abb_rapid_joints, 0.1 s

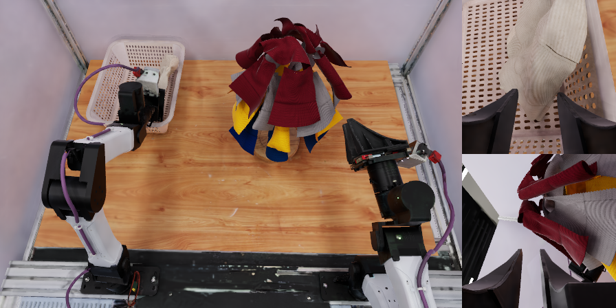R joints 2 28 24 19 -11 98, 259 -233 349, 94 21 25, 23 15 -96, 19. L joints -5 105 59 20 -1 8, 506 274 100, 90 -5 -44, -12 -98 -13, 43. Camera -161 -6 962, 50 3 -87, 3 -100 -2
T_ROB_R: MoveAbsJ [1.8,27.6,24.1,18.7,-10.5,97.7], vmax, fine, tool0;
T_ROB_R: g_MoveTo 19.3;
T_ROB_L: MoveAbsJ [-5.0,105.0,59.1,20.0,-1.3,8.5], vmax, fine, tool0;
T_ROB_L: g_MoveTo 43.0;

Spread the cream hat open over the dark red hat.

T_ROB_R: g_MoveTo 20.0;
T_ROB_L: MoveAbsJ [-4.9,104.5,59.2,19.2,-0.6,8.5], vmax, fine, tool0;
T_ROB_L: g_MoveTo 44.1;
